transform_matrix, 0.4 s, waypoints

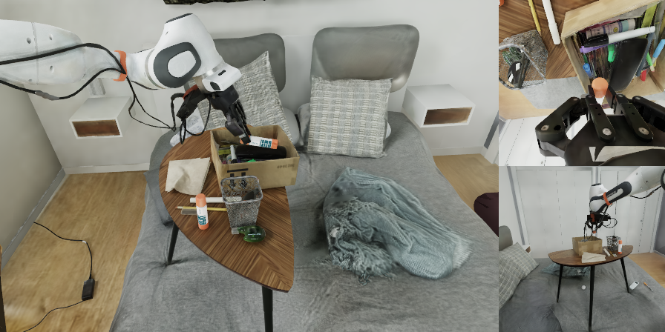R 840 1 169, 38 -22 -90, 54 84 2, 25. Camera 462 -728 652, 38 72 -58, 88 -47 0
matrix: -0.749 0.543 0.379 0.840 0.496 0.839 -0.223 0.001 -0.439 0.020 -0.898 0.169; gripper: 0.025

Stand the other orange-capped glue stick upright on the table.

matrix: -0.552 0.796 0.249 0.791 0.827 0.560 0.045 -0.036 -0.104 0.231 -0.967 0.215; gripper: 0.014
